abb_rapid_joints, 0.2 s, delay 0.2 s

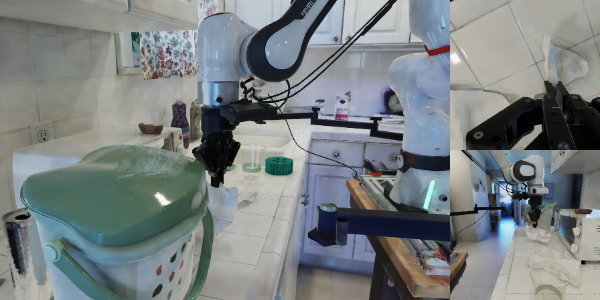R joints 28 13 -7 -126 5 141 53, 522 197 124, 1 3 -100, 59 81 3, 9. Camera 435 889 374, 10 -96 -25, -99 -10 0
MoveAbsJ [27.8,13.1,-7.4,-126.5,4.7,141.1,52.9], vmax, fine, tool0;
g_MoveTo 8.6;

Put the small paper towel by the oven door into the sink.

MoveAbsJ [28.8,12.7,-8.5,-126.4,3.1,139.0,54.6], vmax, fine, tool0;
g_MoveTo 0.3;
